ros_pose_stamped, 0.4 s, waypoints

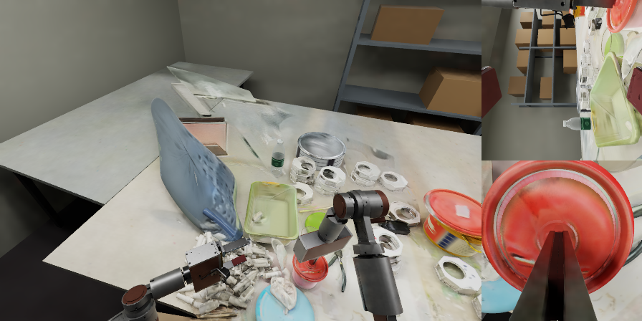R 444 -238 120, 8 3 -100, 32 -95 0, 0. L 423 -8 205, 43 -90 -1, 0 1 -100, 84. Base. Camera 57 -1 838, 78 0 -62, 1 -100 1
right_pose: {position: {x: 0.4440, y: -0.2384, z: 0.1198}, orientation: {x: -0.986, y: -0.160, z: -0.042, w: 0.008}}
right_gripper: {position: 0.0000}
left_pose: {position: {x: 0.4228, y: -0.0085, z: 0.2052}, orientation: {x: -0.156, y: 0.693, z: -0.686, w: 0.158}}
left_gripper: {position: 0.0839}
base: {forward: 0.0000, left: 0.0000, turn_left: 0.000}

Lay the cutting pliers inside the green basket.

right_pose: {position: {x: 0.4600, y: -0.2793, z: 0.1324}, orientation: {x: -0.999, y: -0.012, z: -0.031, w: 0.012}}
right_gripper: {position: 0.0623}
left_pose: {position: {x: 0.4228, y: -0.0084, z: 0.2052}, orientation: {x: -0.155, y: 0.693, z: -0.686, w: 0.158}}
